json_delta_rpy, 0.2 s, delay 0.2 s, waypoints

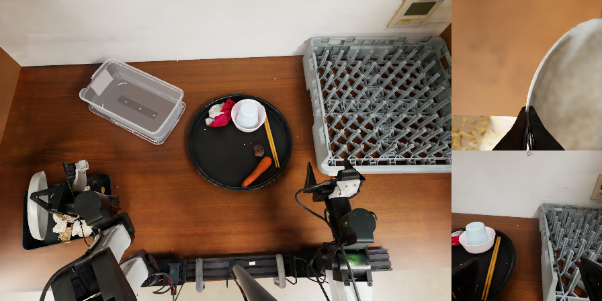R 244 -249 196, 100 3 -7, 3 -100 5, 94. L 191 487 223, 19 98 5, 0 6 -100, 3. Camera 26 34 897, 36 -2 -93, -5 -100 0

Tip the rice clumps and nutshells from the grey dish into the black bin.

{"right": {"position": {"x": 0.0, "y": 0.0, "z": 0.3}}, "left": {"position": {"x": -2.6, "y": -0.1, "z": 1.7}, "rotation": {"roll": 0.6, "pitch": 0.6, "yaw": 0.6}, "grip": 0.00}}
